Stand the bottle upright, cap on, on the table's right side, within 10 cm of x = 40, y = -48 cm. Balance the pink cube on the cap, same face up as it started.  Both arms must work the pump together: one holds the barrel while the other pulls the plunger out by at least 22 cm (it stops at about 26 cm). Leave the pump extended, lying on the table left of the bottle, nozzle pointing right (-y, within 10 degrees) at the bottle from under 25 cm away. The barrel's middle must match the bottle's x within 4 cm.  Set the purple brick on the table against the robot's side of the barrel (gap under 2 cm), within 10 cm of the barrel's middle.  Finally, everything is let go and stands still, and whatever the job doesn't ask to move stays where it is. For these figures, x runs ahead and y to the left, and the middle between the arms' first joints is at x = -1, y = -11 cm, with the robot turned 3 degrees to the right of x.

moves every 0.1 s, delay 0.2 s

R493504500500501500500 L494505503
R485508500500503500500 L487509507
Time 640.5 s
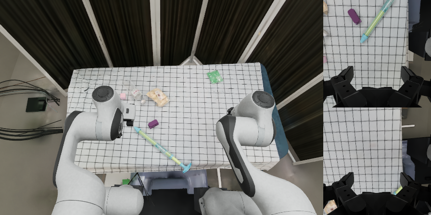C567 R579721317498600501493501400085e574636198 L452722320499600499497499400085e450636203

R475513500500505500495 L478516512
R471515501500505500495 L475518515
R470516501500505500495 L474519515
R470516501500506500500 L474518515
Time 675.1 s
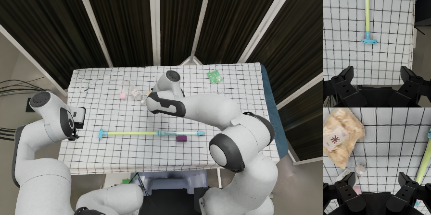C567 R483764371465594502492499400080e562647286 L398731320500600500501500400085e448631217

R481499522501518503500
R481499523502519503500
R481499522503519503500
R481499522503518503500
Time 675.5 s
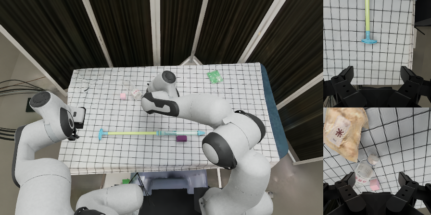C567 R475763379461591514464499407080e557650288 L398731320500600500501500400085e448631217

R482500523503518503500
R482502524503518502500
R482505523503517502500
R488505514502509501500
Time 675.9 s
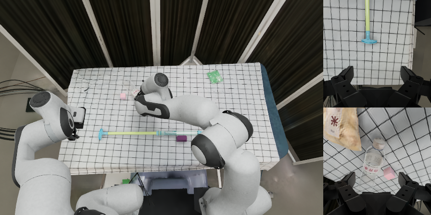C567 R467762388462588527440499420080e549654289 L398731320500600500501500400085e448631217

R493508512501505500500
R497510512501505500500e486512503
R492512512501504500500
R489511508501504501500
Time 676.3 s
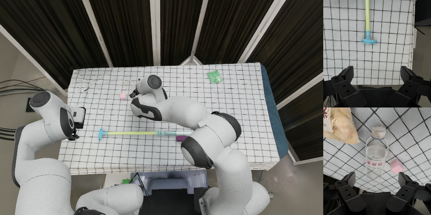C567 R463765393465587534429499430080e542659290 L398731320500600500501500400085e448631217

R495507507
R499506506
R498507504
R497507504
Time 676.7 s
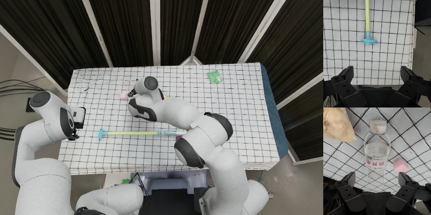C567 R459769396466587536426499433080e537664291 L398731320500600500501500400085e448631217

R497506504
R497506504
R498504503
R499502502
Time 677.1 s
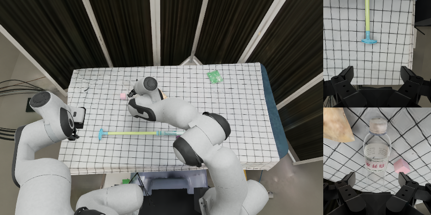C567 R459772397466587536426499433080e536666292 L398731320500600500501500400085e448631217

hold
hold
hold
hold
R498506503
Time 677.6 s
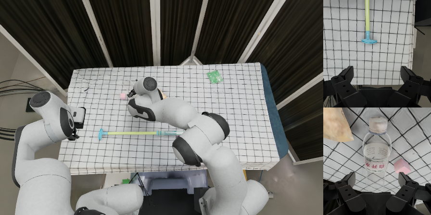C567 R458773397466587537426499433080e536667292 L398731320500600500501500400085e448631217

R495513506500501500500
R493521509
R492522510500501500500
R493521510
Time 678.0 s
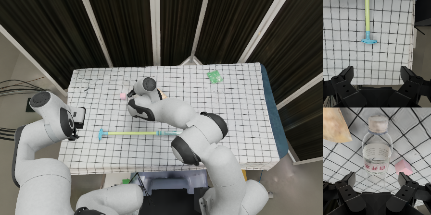C567 R457776399466587537426499433080e534670294 L398731320500600500501500400085e448631217

R493520510
R493519508
R494516507
R497508504500500499460
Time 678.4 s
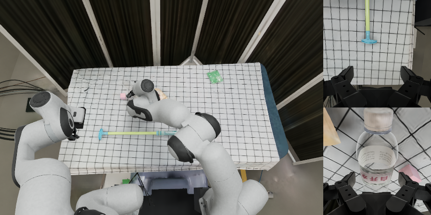C567 R454786402467587537425499434080e531679297 L398731320500600500501500400085e448631217

R499501502500500499460
R500498500500500500460
R500499500500500500460
R501501499500500500460
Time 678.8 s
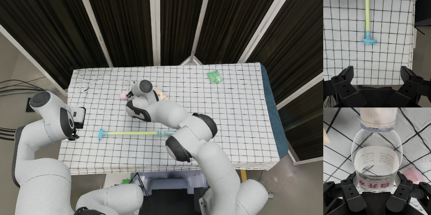C567 R453789404467587537425500434062e530684298 L398731320500600500501500400085e448631217

R501501499499500500460
R501502499499500500460
R501502499499500500460
R501502499500500500460
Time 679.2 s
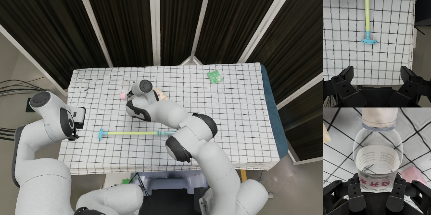C567 R453788404467587538425500434049e530683298 L398731320500600500501500400085e448631217

R501502499
R501502499
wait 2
R501495499
R501489499
R500474499
R499459502
R498451503
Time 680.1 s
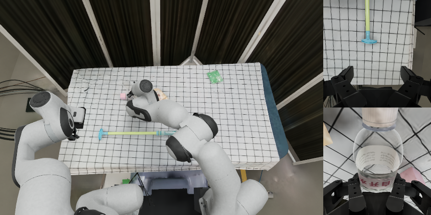C567 R453787403467587537425500434049e530681297 L398731320500600500501500400085e448631217

R500456501
R500469501
R500476501
R499486502
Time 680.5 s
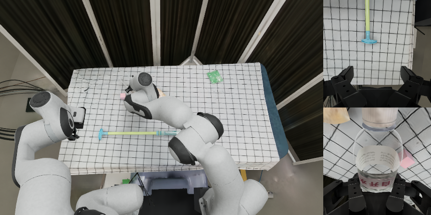C567 R453771403467587537425500434049e532673294 L398731320500600500501500400085e448631217

R499491502
R499495502
R498494503
R498493503
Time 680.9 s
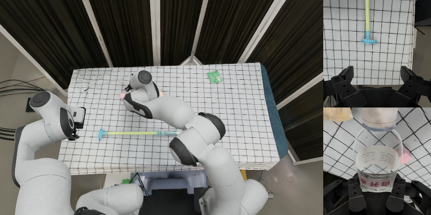C567 R453768403467587536425500434049e533670293 L398731320500600500501500400085e448631217

R499495502
R500498500
hold
hold
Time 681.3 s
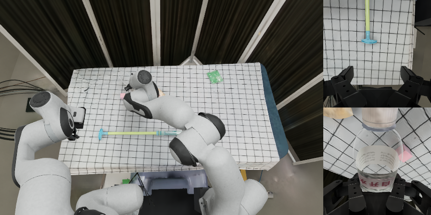C567 R453766404467587537425500434049e533670292 L398731320500600500501500400085e448630218

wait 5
R507498496498499499490 L504503507500496500500
R515497492496497497490 L507507513500492500500
R525494486493496495490 L512511523500488500500
R529492484493495494490 L514512527500484500500
R530492481493494494490 L515512529501484500493
R529493481493494494490 L515512528501484500493
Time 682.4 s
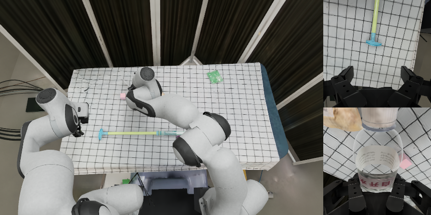C567 R461765400471591530428500431049e537665291 L401734326500600500516500401085e447629223

R529494482493494493490 L514512527500484500492
R528493483493495493490 L514512527500484500500
R528493483493495493490 L515512529500484500500
R530493482493494493490 L515512528500484500500
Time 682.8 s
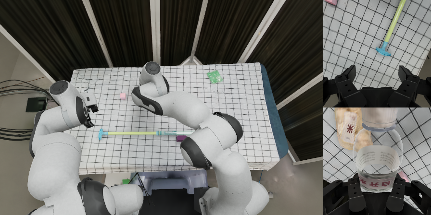C567 R474762393479596519434500425049e543657288 L407739337500600500540500408076e446628235

R530493483494494493490 L514512528500484500495
R529493483494494493490 L514512528500484500495
R529493482494495493490 L514512527500484500494
R529493482494495492490 L514512528500484500500
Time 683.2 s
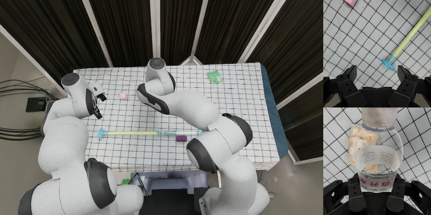C567 R487759386489599509440500420049e547651285 L413745349500600500561500421072e446628248

R530493483494494492490 L514511528500484500495
R529494483494494492490 L514512528500484500500
R529494483495494492490 L514512528501484500495
R530494482495494492490 L514512528501484500500
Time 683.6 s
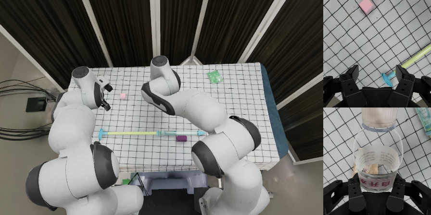C567 R499756379501600500447500415049e550647281 L419750361500600500579500438066e445631260

R529494481495495492490 L514512527500484500500
R530495482495495492490 L514512528500484500500
R530495483495494491490 L515512529500484500500
R530495482495494491490 L514512528500484500500
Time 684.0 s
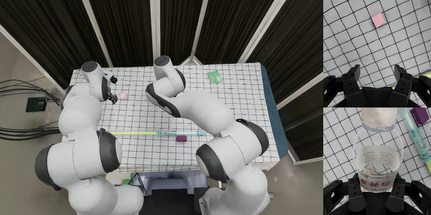C567 R513753372513599494454500411049e553643277 L425755372500600500591500459062e446634271

R529495483495494491490 L514511528500484500500
R529496482496494491490 L514511528500484500500
R530496482496494491490 L514513527500484500500
R530496482496494491490 L513515525500485500500
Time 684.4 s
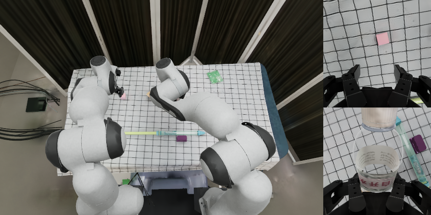C567 R526751365528595489461501408049e555640274 L430761384500600500599500483062e447640282

R530496482496495491490 L509520520500489500500
R530497483496495491490 L506523516500492500500
R530498482496494491490 L502523509500495500500
R531497483496494491490 L501521505
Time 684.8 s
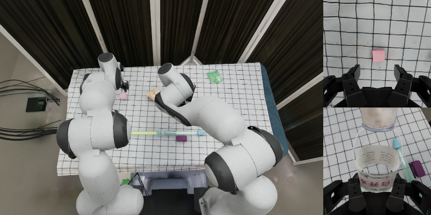C567 R539750359541590487469501405049e558638270 L435769393500600500600500502062e449647291

R530497483497494490490 L500509502
R530497482497494490490
R530498482497494490490 L500496501
R531498482497494490490 L500498499
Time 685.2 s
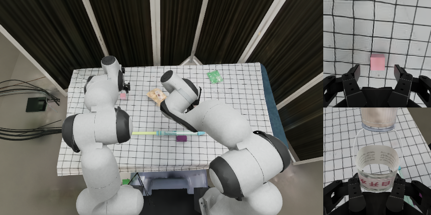C567 R552749352555583487477500403049e560635266 L436776395500600500600500505062e449651295

R531498483497494490490 L500500499
R530498482498494490490
R530498482498494490490
R531498483498494490490
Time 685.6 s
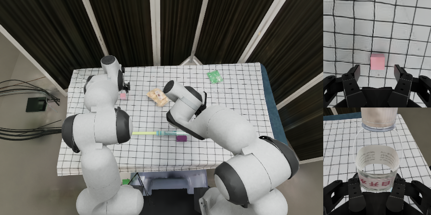C567 R566749345567573490485500401049e563633262 L436775395500600500600500505062e449650295

R531498483499495490490
R530497483499494490490
R530500483499494490490
R529503484499495490490
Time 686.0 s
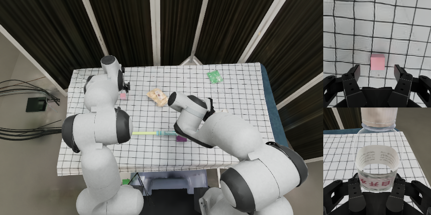C567 R579748339578563495493500400049e566631258 L436775395500600500600500505062e449650295

R524512488499496492490
R517516491499497494490
R509512497499498497490
R505510499
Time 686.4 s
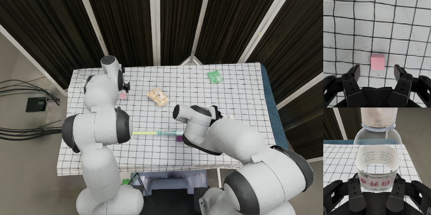C567 R590751333585553500500500400049e567631256 L436775395500600500600500505062e449650295

R503510501500499499490
R504512499
R504512498
R503504500
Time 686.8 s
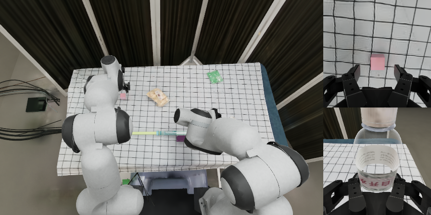C567 R592757332586551502502501400049e566632259 L436775395500600500600500505062e449650295

R502503501
R501505500
R501507500
R501507501
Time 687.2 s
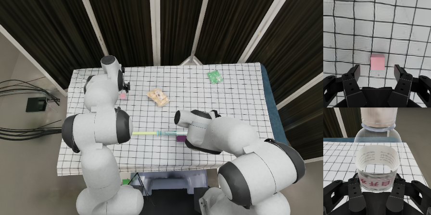C567 R592760331586551502502501400049e565633261 L436775395500600500600500505062e449650295

R501506501
R501503501
hold
R501499501
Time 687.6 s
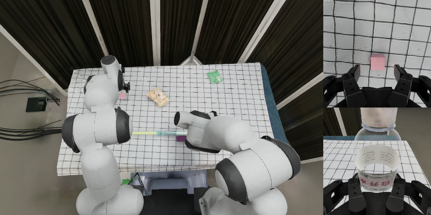C567 R592762331586551502502501400049e564634263 L436775395500600500600500505062e449650295

hold
hold
hold
hold
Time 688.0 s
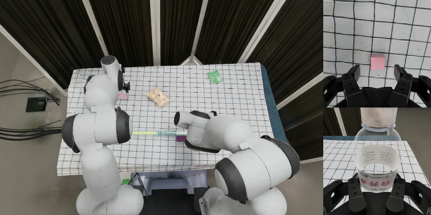C567 R592762332586551502502500400049e563634264 L436775395500600500600500505062e449650295

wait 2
R500503500
R500506500
R500506500
R500505500
R500504500
R500505500
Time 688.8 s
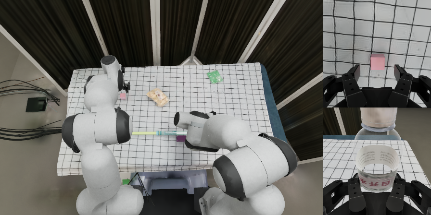C567 R592764331586550501502500400049e562635266 L436775395500600500600500505062e449650295

R500506500
R500505501
R500505501
R500506500
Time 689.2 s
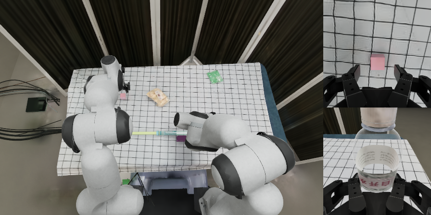C567 R592766331586550501502500400049e562635267 L436775395500600500600500505062e449650295

R500507500
R500500500
R500500500500500500490
hold
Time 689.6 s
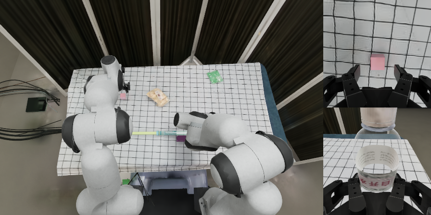C567 R593766332587550501502500400049e561636267 L436775395500600500600500505062e449650295

hold
R500501499500500500532
R500501499500500500532
R500501499500500500532
R499502499500500501524
R499502499500500501515
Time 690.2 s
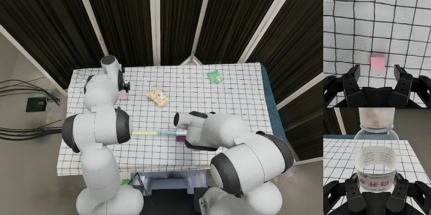C567 R593766332587549501502500400061e561636267 L436775395500600500600500505062e449650295

R500501499500500500506
hold
hold
hold
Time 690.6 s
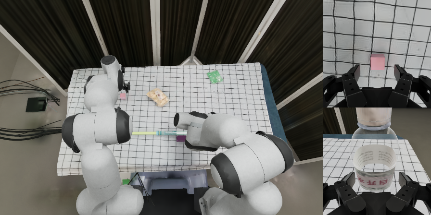C567 R593766332587550502502500400081e561636267 L436775395500600500600500505062e449650295

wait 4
R493495500
R486490500
R477482500
R474478500
R473477500
R473478500
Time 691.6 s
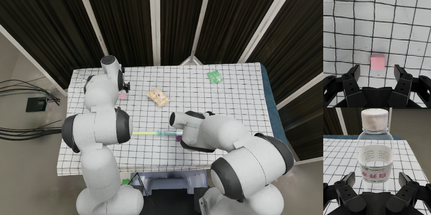C567 R586762332587550502502500400081e561635265 L436775395500600500600500505062e449650295

R477482499
R481484499
R491492499
R498497500
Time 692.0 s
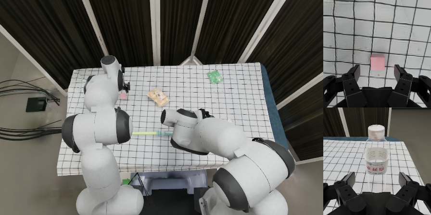C567 R576754331587549502502500400081e560633260 L436775395500600500600500505062e449650295

hold
hold
hold
hold
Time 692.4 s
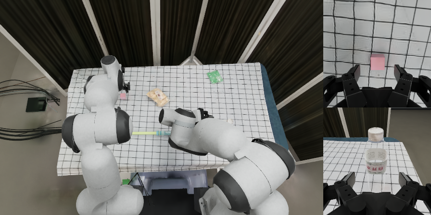C567 R574752331587549502502500400081e561633259 L436775395500600500600500505062e449650295

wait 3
R500491500 L500505499
R500481500 L501511499
R500469499 L501516499
R499465498 L501517501
R499469498 L500514501
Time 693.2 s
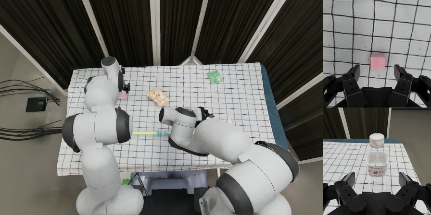C567 R574747332587550502502500400081e562632257 L436778394500600500600500505062e449651296

R499470499 L500512501
R500468499 L501513501
R500465498 L501514501
R505466496500500503500 L500514502
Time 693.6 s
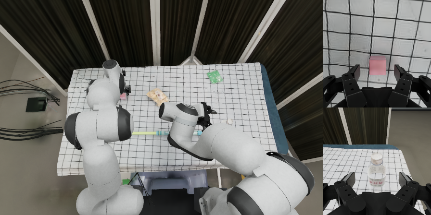C567 R574734332587550502502500400081e568629248 L436783394500600500600500505062e449654298

R510469494500500505500 L500513502
R511478495500501505500 L500509502
R516486492499501507500 L501505501500501500460
R521492490499500510500 L500501502500501500460
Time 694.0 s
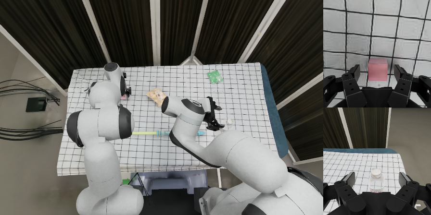C567 R577719331584554502502500400081e575628238 L436789394500600500600500505062e449656300

R531495487500500513500 L500500501500500500460
R533498485501499514500 L500500501500500500460
R530505486500499514500 L500501500500500500460
R530506488500499514500 L500501500500500500469
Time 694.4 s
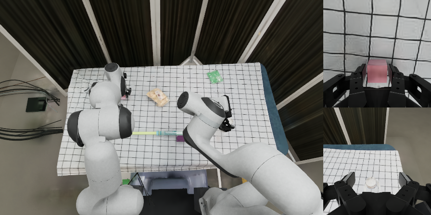C567 R587715327575566501501500400081e585629226 L436789394500600500600500504036e449656301

R531504488500500515500 L500501500500500500472
R531504487500500515500 L500500501500500500472
R530505486500500514500 L500500501500500500472
R530505487500500514500
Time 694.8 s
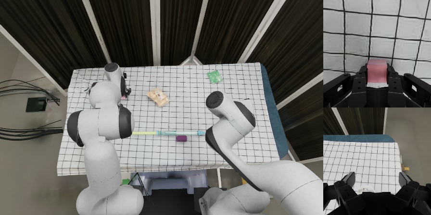C567 R601717322560580501502500400081e595634211 L436789394500600500600500504028e449656301

R529505488500499514500 L500495500
R530504488500499515500 L500489500
R529504487500500515500 L500476499
R530504488500500514500 L500467499
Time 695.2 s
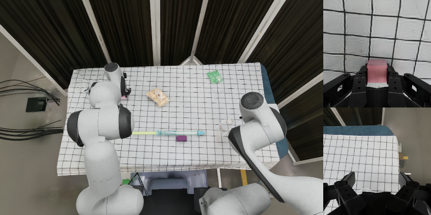C567 R614718317542591500502500400081e602640200 L436789395500600501600500504028e449656300

R529503489500499514500 L499464498
R527504489500499514500 L500468497
R517502493500500509500 L500482497
R513502495500500507500 L500490498
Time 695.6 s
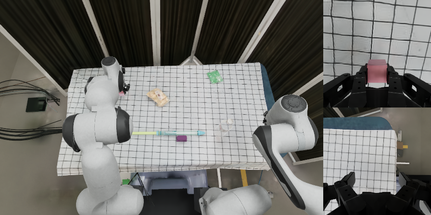C567 R627719312522597500502500400081e605645193 L436776395500600501600500504028e449651295

R511502495500500507500 L500494499
R516503494500500508500 L500492499
R513501495500500506500 L500491499
R503501498499500504500 L500495499
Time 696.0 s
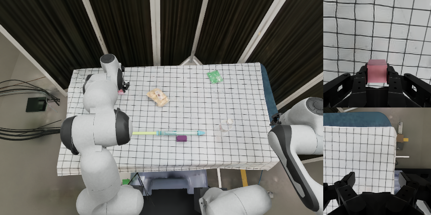C567 R634720310511599500502500400081e607647191 L436771395500600501600500504028e449649293

R503501498499499503500 L500498499
R505502498500499503500
R507502498500500504500
R505502498500500504500e500498503
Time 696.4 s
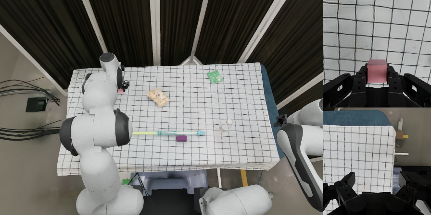C567 R637720308506600500502500400081e608648191 L436770395500600501600500504028e449648292

R505501498499500504500
R505502498499500503500
R504501499
hold
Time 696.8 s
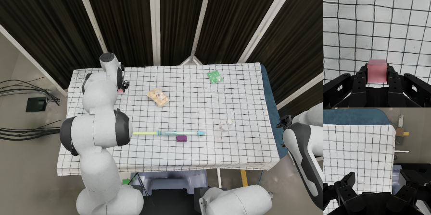C567 R640720307502600500502500400081e608648192 L436770395500600500600500504028e449648292

R498501501
R498501500
R498501500
hold
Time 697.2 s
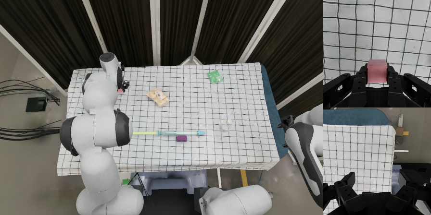C567 R641720307501600500502500400081e608648192 L436769394500600500600500504028e450648292

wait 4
L501500500e500500500
L505500500500503500490e501500500
L510499501500506500490e502501501
L515499502499509500490e503501501
L519498503499512500490e504501501
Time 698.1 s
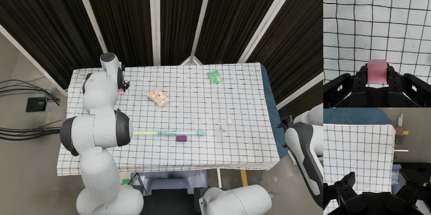C567 R641721307500600500502500400081e608648192 L437769394500600500600500502028e450648292

L522497504499515500490e504502502
L527498504499518500490e505502502
L530498504499520500490e506502502
L533497504500522500490e507502502
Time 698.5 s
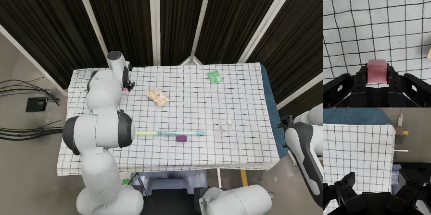C567 R641721307500600500502500400081e608648192 L446768395501600499598499481028e452648292

L537496503499524499490e507502502
L540495501499526499490e508502502
L542494501499528500490e508503502
L544494499499529500490e509502501
